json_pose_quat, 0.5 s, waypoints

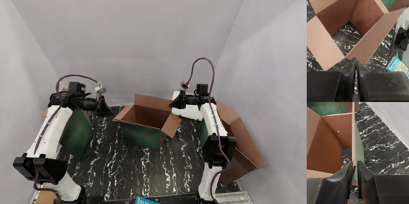R 470 -164 306, 23 96 -16, 94 -26 -23, 11. L 351 164 345, 27 -87 -42, -85 -42 32, 0. Camera -78 -56 867, 71 0 -71, 2 -100 1
{"right": {"position": [0.470, -0.164, 0.306], "rotation": [0.458, -0.650, -0.399, -0.456], "gripper": 0.011}, "left": {"position": [0.351, 0.164, 0.345], "rotation": [0.393, 0.757, -0.368, 0.370], "gripper": 0.000}}

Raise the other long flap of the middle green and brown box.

{"right": {"position": [0.461, -0.167, 0.322], "rotation": [0.459, -0.638, -0.406, -0.467], "gripper": 0.012}, "left": {"position": [0.350, 0.164, 0.343], "rotation": [0.393, 0.758, -0.366, 0.370]}}
